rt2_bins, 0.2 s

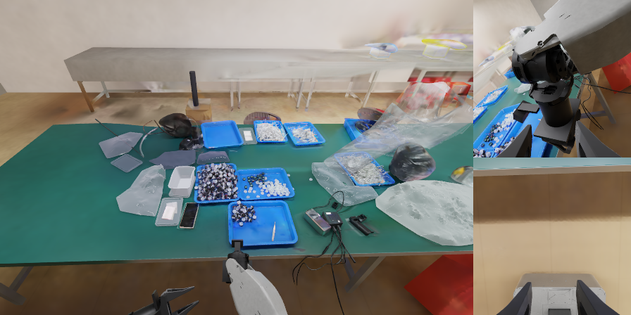R 504 46 127, 30 0 -95, 0 -100 0, 34. L 369 171 309, 44 -90 1, -77 -38 -50, 33. Base. Camera 155 60 965, 78 -1 -62, 0 -100 1

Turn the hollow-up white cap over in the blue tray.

0 128 128 128 128 128 128 157 128 128 128 128 128 128 162 135 127 128
